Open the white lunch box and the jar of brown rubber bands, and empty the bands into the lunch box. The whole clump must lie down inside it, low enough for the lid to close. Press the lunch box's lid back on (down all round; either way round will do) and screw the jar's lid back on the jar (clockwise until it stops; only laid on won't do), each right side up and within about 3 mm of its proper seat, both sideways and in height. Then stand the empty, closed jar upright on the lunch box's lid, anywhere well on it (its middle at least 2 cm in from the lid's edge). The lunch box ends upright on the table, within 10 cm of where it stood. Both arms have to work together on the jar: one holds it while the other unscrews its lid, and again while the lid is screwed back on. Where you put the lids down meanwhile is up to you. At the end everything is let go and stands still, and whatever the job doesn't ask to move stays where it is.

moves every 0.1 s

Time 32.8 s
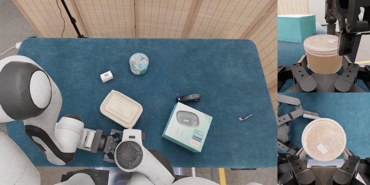C569 R493699255499600500600501497077e548546215 L490705262595524479478500402073e432570279

R507500504499473499490 L499502500
R510500505499455499490 L499502500
R513499506500442500490 L499502499
R513499508500435500490 L499502499
R500500500500500500490 L499502499
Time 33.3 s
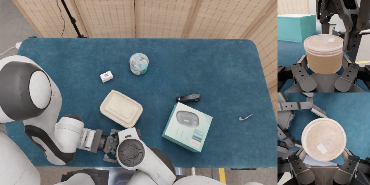C569 R495699255500600499595500530077e549546215 L490705262595524479479501402073e432570279

R500500500500500500490 L499502499
R499500500500504500490 L499502499
L499502499
L499502499
R501500501500491500490 L499502499
R504500502501481501490 L499502499
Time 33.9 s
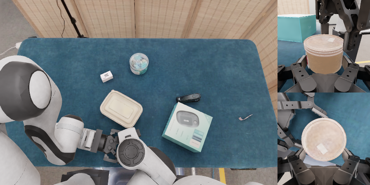C569 R495699255501600499594500533077e549546215 L490705262595524479479501402073e432570279

R506499504501466501490 L499502499
R500500500500500500490 L499502499
R500500500500500500490 L499502499
R499500500500503500490 L499502499
L499502499
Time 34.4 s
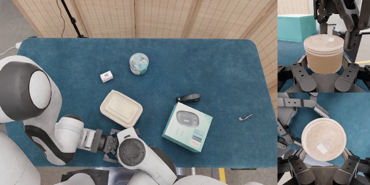C569 R496699255501600499593500538077e549546215 L490705262595524479479501402073e432570279

L499502499
R500500500500497500490 L499502499
R501500501500492500490 L499502499
R503500501500485500490 L499502499
R504500502500480500490 L499502499
R504499503500477500490 L499502499
R505499503500475500490 L499502498
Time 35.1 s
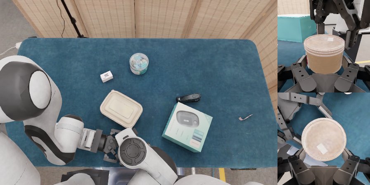C569 R497699256501600499585500553077e549545215 L490705262595524479479501402073e432570279

R505499504500475500490 L499502498
R504499504500475500490 L499502498
R504499504500475500490 L499502498
R504499504500475500490 L499502498
R504499504500474501490 L499502498
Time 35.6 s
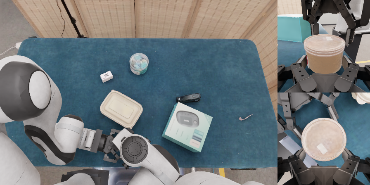C569 R498699257501600500566499576077e550545215 L490705262595524479479501402073e432570279

R503499505500474501490 L499502498
R503499505500475501490 L499502498
R503499505500475500490 L499502498
R502499505500475500490 L499502498
R502499505500475500490 L499502498
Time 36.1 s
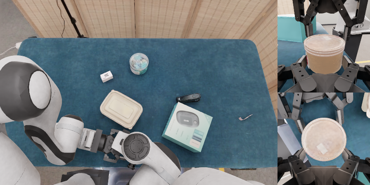C569 R499699259501600500540500592077e551545216 L490705262595524479479501402073e432570279

R501498505500476501490 L499502498
R501498505500476501490 L499502498
R501498505500478501490 L499502498
R500498505501479501490 L499502498
R500491503501486500490 L499502498
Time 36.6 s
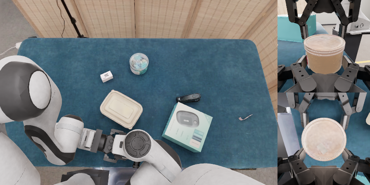C569 R500699260501600500514500599077e551545217 L490705262595524479479501402073e432570279

R500484502501491500490 L499502498
R500477501500495501490 L499502498
R500470501500497501490 L499502498
R500473500 L499502498
R500478500 L499502498
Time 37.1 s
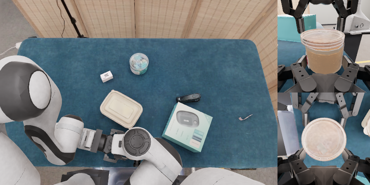C569 R500694262501600501509499600077e555545214 L490705262595524480479501402073e432570279

R501485496 L499502498
R502491493 L499502498
R502493492 L499502498
R502494492 L499502498
R502494493 L499502498
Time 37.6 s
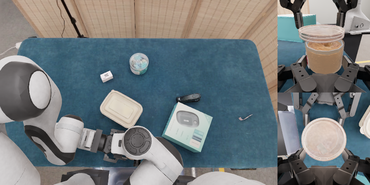C569 R499692262501600500509500600077e557545211 L490705262595524480479501402073e432570279

R501495494 L499502498
R502497496 L499502498
R502499497 L499502498
R502501499 L499502498
R501502500 L499502498
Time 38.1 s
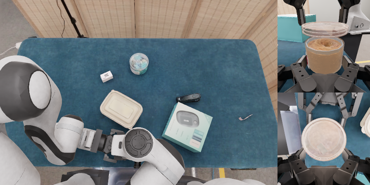C569 R500691261501600500508500600077e560545209 L490705262595524480479501402073e432570279

L499502498
L499502498
L499502498
L499502498
L499502498
L499502498
L499502498
L499502498
R502500507500502500490 L499502498
R504499514500503500490 L499502498
R512495532500508500490 L499502498
R518492549500512500490 L499502498
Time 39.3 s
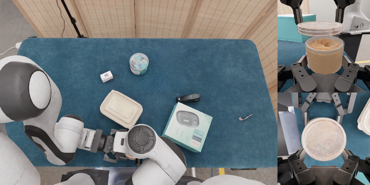C569 R502690264500600500513500599077e560545210 L490705262595524479479501402073e432570279

R525491568500516500490 L499502498499501500514
R530492579500519499490 L499502498499501500512
R533497585499521498490 L499502498499501500512
R532502587498522497490 L501499500499500498506
R531507587498523497490 L495496504499499497500
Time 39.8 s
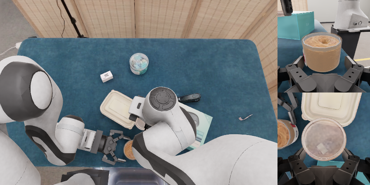C569 R513687292497600502539500592076e557545218 L489707261594527478477500403085e432570279

R529511588498524496490 L488495507499499497500
R527517586497524496490 L472493510500499497500
R525522584497524497490 L458492514500499497500
R518535572497519497490 L453480517499498496500
R512547560497515498490 L454467519499497496500
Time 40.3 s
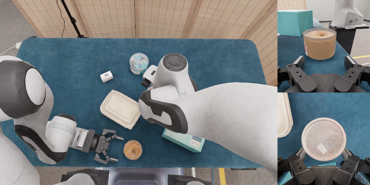C569 R525692320499600502562499579076e550550238 L478707262593528477475500403085e428568277

R505553544497509498490 L463445520497497496500
R500554534498505499490 L471427520496498497500
R496544524 L477424534487499502460
R494533517 L480428545478500506460
R493523512 L481444564466501513460
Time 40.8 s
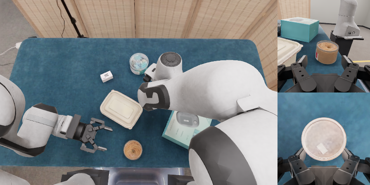C569 R527708328501600498566500575076e543559255 L468689273593527474478485404068e426557263

R493516510 L481460577457503517469
R494509508 L480473587451504520478
R495505507 L480482590447505521487
R495502507502500501514 L478490591445506523500
R495502507502500501509 L476496590444506524500
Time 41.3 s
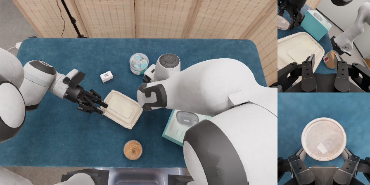C569 R527711329501600499566500575079e543561257 L463678305584533457490431428041e429560266

R496495506501500501509 L474500588446506526500
R498489503 L472501586448507526500
R497476500499503506500 L475511571456507523500
R496464496496506510500 L477520558463507520500
R489450492491511522500 L484538533474506514500
